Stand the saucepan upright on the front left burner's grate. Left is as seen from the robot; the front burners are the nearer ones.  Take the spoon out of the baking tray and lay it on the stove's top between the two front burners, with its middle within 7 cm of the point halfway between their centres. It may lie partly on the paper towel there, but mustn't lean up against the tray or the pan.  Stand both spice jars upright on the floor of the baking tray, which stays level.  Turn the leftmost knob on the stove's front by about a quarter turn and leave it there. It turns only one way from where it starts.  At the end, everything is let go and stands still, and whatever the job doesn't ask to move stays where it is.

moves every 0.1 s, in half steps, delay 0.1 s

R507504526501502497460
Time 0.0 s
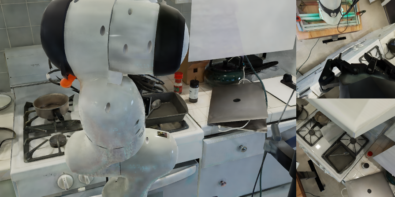C529 R479641463473594480405477521086e489537364

R516506549502504495460
R527512590504508491460
R539516623507510487463
R548520647505512484472
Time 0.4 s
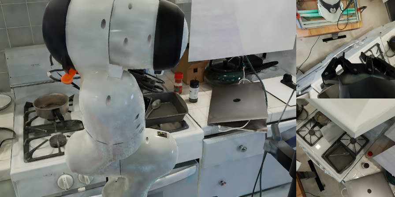C529 R480642469474595483405478522058e489535369

R552524659504512482482
R556526663503512480492
R558526667503512480500
R558526667503514480500
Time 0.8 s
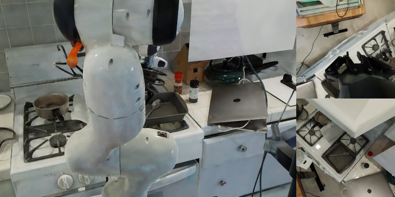C529 R486645490479597489405483527035e488532387

R558524669504514479500
R558524669504514479500
R558524669504512479500
R557528668504512479500
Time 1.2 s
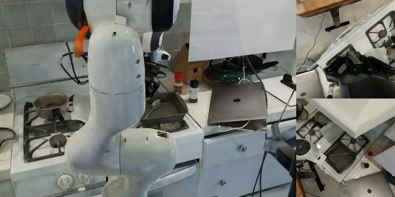C529 R493648512486599494406489533035e488534407

R557530668507512480500
R554540662505512481500
R552548654506512483500
R543554623504510486500
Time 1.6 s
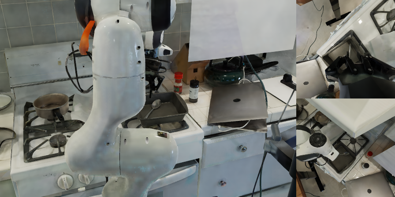C529 R500652533494600498408495538035e488539425

R535558595502508487500
R527540561501506490500
R520520539502504492500
R515502523502502495500
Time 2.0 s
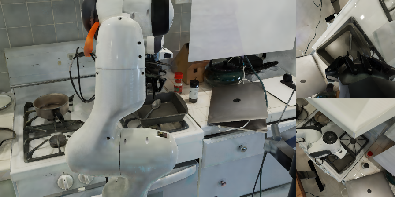C529 R503662545498600499409499541035e489546437

R513492516
R514490513
R513490511
R511494508
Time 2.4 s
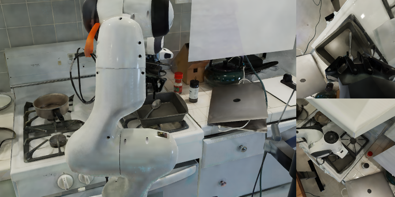C529 R504661547499600500409499541035e489547438

R506498503
hold
hold
hold
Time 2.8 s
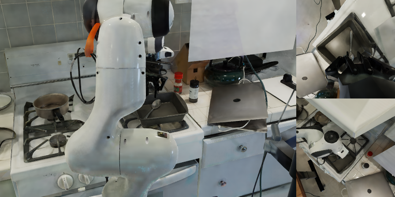C529 R505661548500600500409500542035e489547439

hold
hold
hold
hold
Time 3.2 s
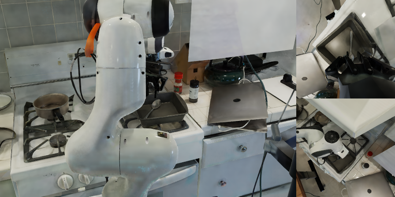C529 R505661548500600500409500542035e489547439

hold
hold
R498520501
R497542502
R495572503
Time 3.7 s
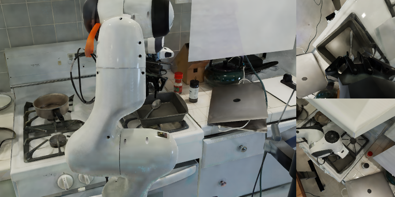C529 R505662547500600499409501542035e489548440

R495596507
R494596510
R495586507
R495566507
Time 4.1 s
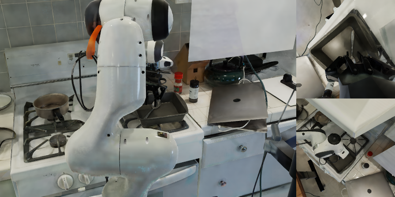C529 R505675547501600497409502541035e489552445

R494550506505500502500
R494530506506500503500
R496516505506500503500
R496506505506500503465
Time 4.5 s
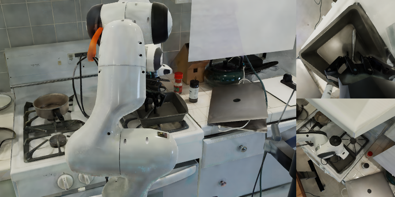C529 R504681548501600497409502541035e489554448

R496502505506500503465
R496502505506500503469
R496502505506500503478
R496504500506500503488
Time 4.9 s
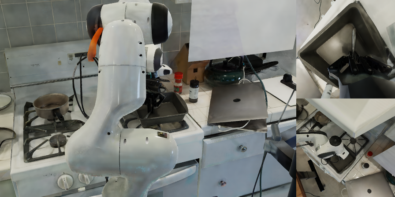C529 R505681548501600498409502541006e489555448

R496504497504500503495
R495504496504500503495
R494504494501500502495
R494504494
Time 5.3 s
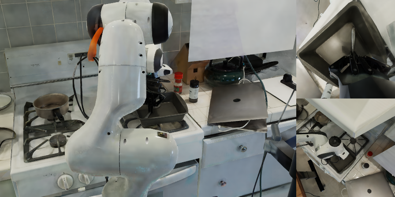C529 R505681549501600500409501541005e489554448

R494504494
R494504494
R496504493
R496488493
R496472493
R496452493
R496434493
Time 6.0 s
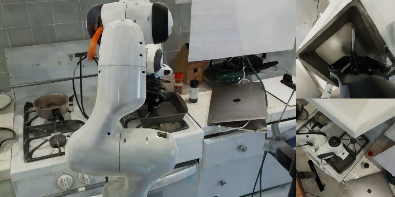C529 R504680549501600501409500541005e489554447

R497440490
R498452488
R497470486
R498482485
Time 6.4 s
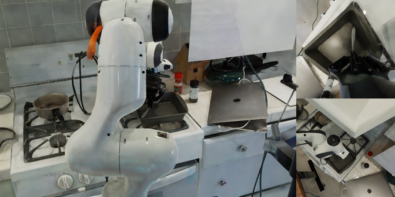C529 R504674550500600502409499541005e489552445

R498486485
R498486488
R500484491
R500486496
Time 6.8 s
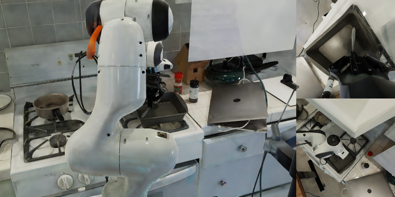C529 R504674549500600501409500541005e489551444

R502490499
hold
hold
R504504503
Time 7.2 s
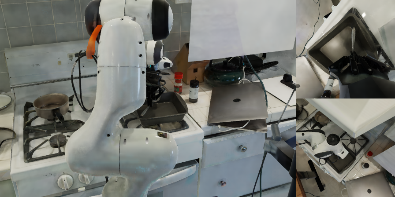C529 R504672548500600500409500541005e489550443

R504504503
R504504503
R504504503
R502504503
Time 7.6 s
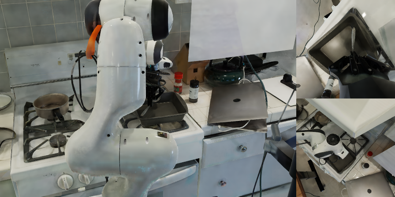C529 R504672548500600500409500541005e489550443

R501504502
R501504502
R501504502
R502504503
R502504503
R502502503
R500500504
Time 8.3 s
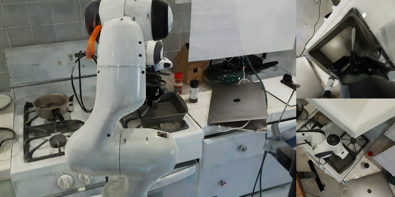C529 R504673548500600499409500541005e489551443

R500498504
R500498504
R500474504
R499450503
R477424488500488500495
R452402467500478500495
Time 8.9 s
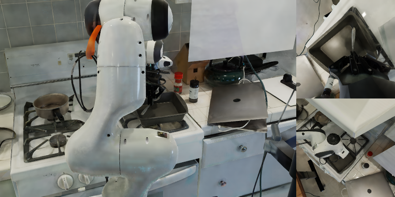C529 R504670549500600500409500541005e488550443

R421418445500464500495
R399442426500456500495
R386470410497450499495
R385488404497446499495
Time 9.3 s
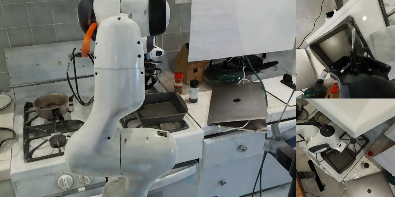C529 R491659545500600500402500522005e486545436

R387494405499446498495
R391494407502446499495
R394498412504446500495
R395500414504446500495
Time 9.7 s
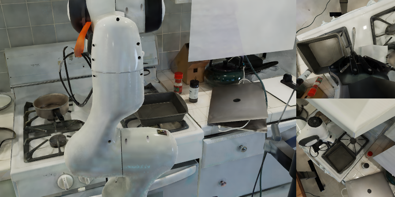C529 R474660535500600498400500498005e483541430

R408528421504450500495
R419552428504456500495
R447584445504468500495
R471604461503478498495
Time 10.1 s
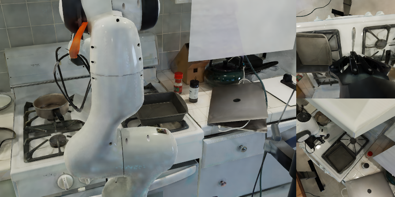C529 R459664526499600498404499474005e480540426

R490614478503488498495
R500616491504494500495
R501596497
R501572497
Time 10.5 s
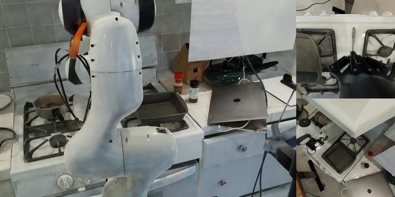C529 R456680522500600498405499468005e478543431

R502550499
R502534499
R504518500
R504508500
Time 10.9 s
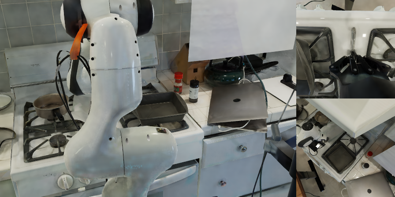C529 R456689522500600498406499467005e477546437

R504502500504500500519
R504500500504500500519
R504500500503500498518
R504500495502500499508
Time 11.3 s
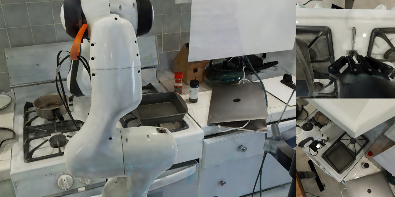C529 R456689523500600499406500467021e477547437

R503500494
R502500495
R502498495
R498498497
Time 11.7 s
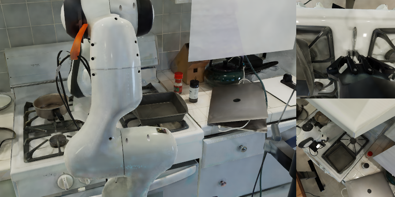C529 R457690522500600500406500466025e477547437

R498496497
R497496499
R497496499
R497496499
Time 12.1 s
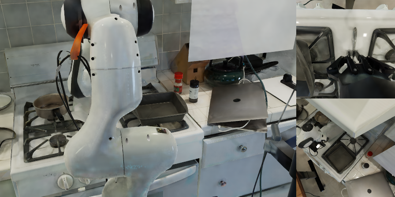C529 R457690522500600500406500467025e477546437

R499496498
R499496498
hold
R501474497500500500540
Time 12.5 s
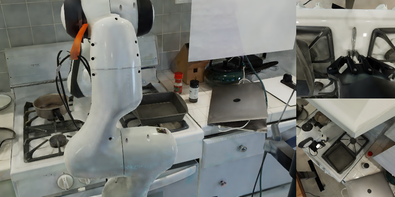C529 R457689522500600500406500467025e477546437

R501450497500500500540
R503406498500500500540
R506374494497500499533
R527358508498500501524
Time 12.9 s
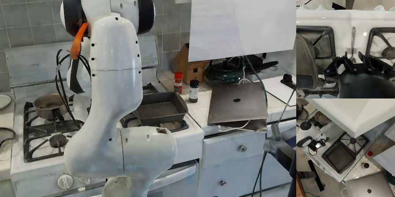C529 R457680523500600501406501467055e479543431

R548354521501502502515
R580388545502502503506
R606424562503502505500
R621458577503500505500
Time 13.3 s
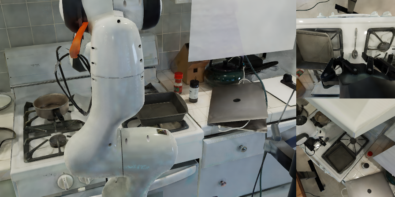C529 R465662527501600505405503469071e482538423

R625480584502500508500
R620490591502500508500
R616494598503500510500
R614496602503500510500
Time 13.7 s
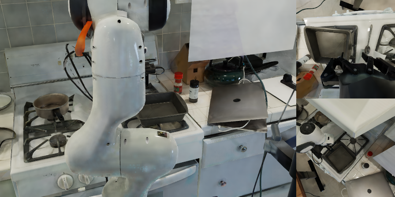C529 R487656537501600510404504472071e486539424

R616498605503500510500
R617498607503500510500
R618498609503500510500
R617496611505500509500
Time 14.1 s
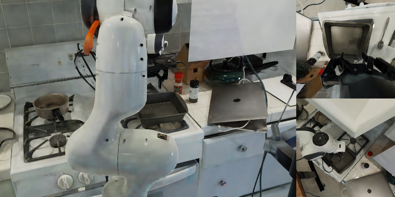C529 R509653551500599515403504475071e491543432

R618498613506500510500
R618498613506500510500
R619498615506498510500
R620500616508498510500
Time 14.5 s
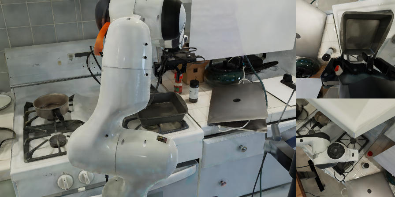C529 R529649563499598519403503478071e498550441

R621500618508498510500
R615504617508498510500
R610506615508496510500
R584520602507494508500
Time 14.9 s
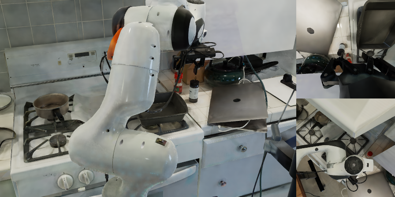C529 R550646574498597523402502481071e506560449

R559534589506494506500
R522536568504492507500
R497532552502492508500
R483522539501490506500
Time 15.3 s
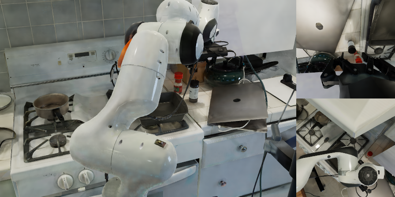C529 R559649581498597525402503482071e511570456

R478514531501490506500
R477510524501492506500
R478512522501492506500
R482510521502492503500
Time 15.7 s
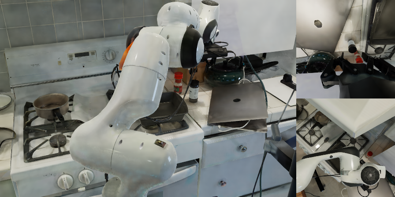C529 R559650583496597525402501481071e512573457

R489504517501494502500
R495498512
R501494506
R505492502
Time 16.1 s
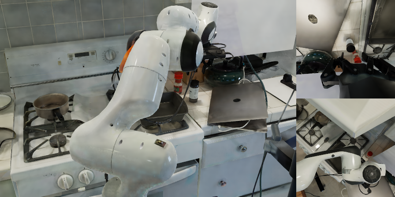C529 R556652586494597525402499478071e512576459

R505494497
R504498495
R502502495
R500502496
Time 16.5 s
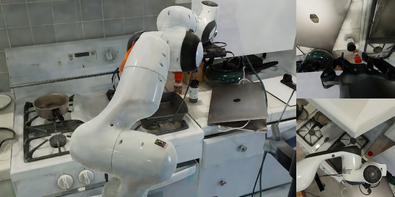C529 R557651586494597525402500478071e512577459

R498502497
R498502497
R498502497
R498502497
R498502497
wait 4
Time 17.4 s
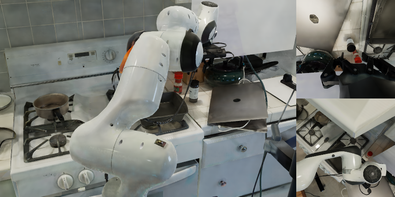C529 R557651586494597524402500478071e512577460

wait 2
R499514503
R499534507
R499560510
R500582516
R501588518
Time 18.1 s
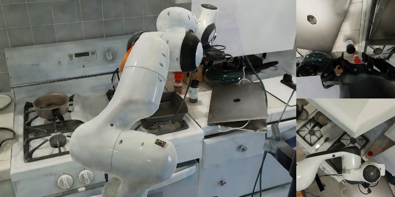C529 R556655585494597523402499478071e512578460

R503584517
R504568516
R504554516
R503532514
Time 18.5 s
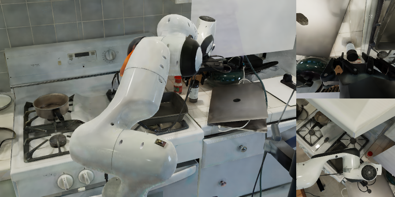C529 R556667585494597523402499479071e513582462

R502518515506498499500
R501508513506498499460
R501504513504498500460
R500504512504498500460
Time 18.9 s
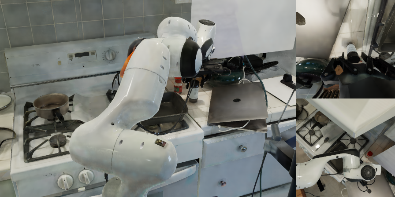C529 R556670586495597523402500479062e513583462

R500504512504498500460
R501504511504498500460
R500504509503500501460
R499504507503500501460
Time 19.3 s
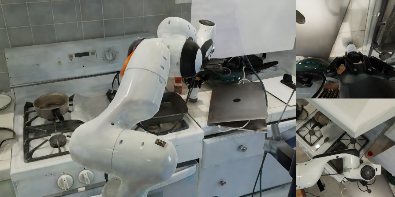C529 R556670587495597525402500478045e513583462

R500504504501500502460
R501504502
R503504501
R501504502
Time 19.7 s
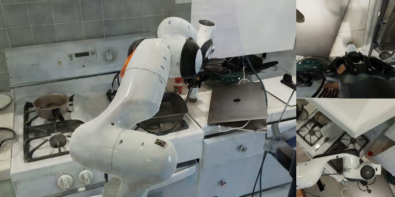C529 R556670587495597525402500478045e513583462

R501504502
R501488502
R501472502
R501454502
R500434500
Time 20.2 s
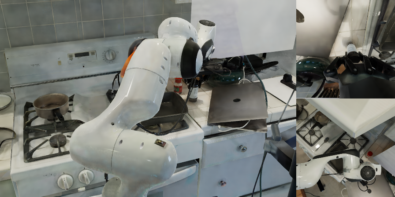C529 R556669587494596526402500479045e513583462

R501440497
R499450494
R499462489
R498470488
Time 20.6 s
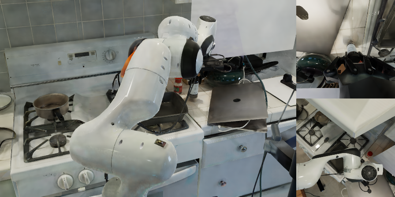C529 R557665589494596527402500478045e513583462

R497472486
R498472488
R498474488
R500480491
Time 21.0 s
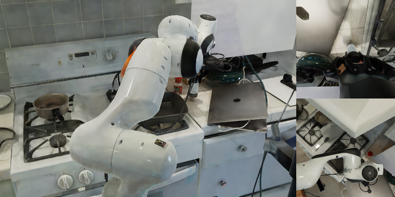C529 R556663588494596526403500478045e513582462

R501490493
R502500495
R502506495
R503508496
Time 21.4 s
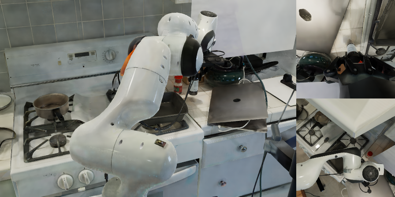C529 R556661588493596526402499478045e513581461

R503508496
R503506498
R503502498
hold
